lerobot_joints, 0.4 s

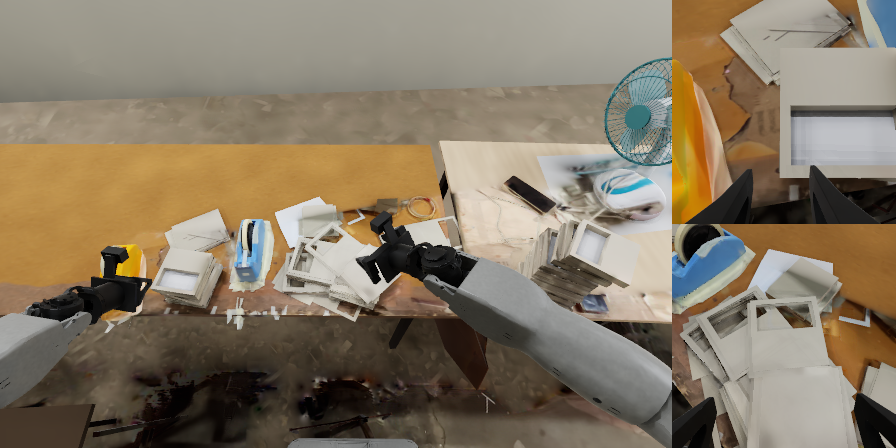R joints -21 -39 54 103 -44 -34 -7, 544 -22 206, 56 53 -64, 69 -73 0, 86. L joints -16 70 -20 -90 66 15 0, 489 537 141, 66 -10 -75, -16 -99 0, 35. Torso joints -37. Base. Head 0 56. Camera 159 61 887, 56 0 -83, 0 -100 0
{"right_j1.pos": -20.6, "right_j2.pos": -39.5, "right_j3.pos": 53.9, "right_j4.pos": 103.3, "right_j5.pos": -44.0, "right_j6.pos": -34.2, "right_j7.pos": -7.0, "right_grip.pos": 95, "left_j1.pos": -15.6, "left_j2.pos": 70.0, "left_j3.pos": -19.5, "left_j4.pos": -90.4, "left_j5.pos": 65.6, "left_j6.pos": 14.8, "left_j7.pos": 0.4, "left_grip.pos": 39, "t1.pos": -36.9, "forward.pos": 0.0, "left.pos": 0.0, "turn_left.pos": 0.0, "pan.pos": 0.0, "tilt.pos": 56.1}

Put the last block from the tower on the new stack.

{"right_j1.pos": -20.6, "right_j2.pos": -39.5, "right_j3.pos": 53.9, "right_j4.pos": 103.3, "right_j5.pos": -44.0, "right_j6.pos": -34.2, "right_j7.pos": -7.0, "right_grip.pos": 96, "left_j1.pos": -22.6, "left_j2.pos": 73.7, "left_j3.pos": -16.1, "left_j4.pos": -93.5, "left_j5.pos": 68.8, "left_j6.pos": 11.6, "left_j7.pos": -0.8, "left_grip.pos": 40, "t1.pos": -36.9, "forward.pos": 0.0, "left.pos": 0.0, "turn_left.pos": 0.0, "pan.pos": 0.0, "tilt.pos": 56.1}
